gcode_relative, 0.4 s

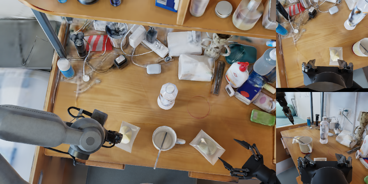R 268 -275 147, 51 72 -47, 82 -57 0, 85. L 281 141 150, 25 -8 -96, -27 -96 1, 82. Camera 116 14 1330, 26 3 -97, 13 -99 0

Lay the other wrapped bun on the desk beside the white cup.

T1 G91 G1 X0.0 Y0.0 Z0.0 A0.0 B0.0 C0.0 S85.2
T2 G91 G1 X0.2 Y0.0 Z-0.3 A0.0 B0.0 C0.0 S81.9
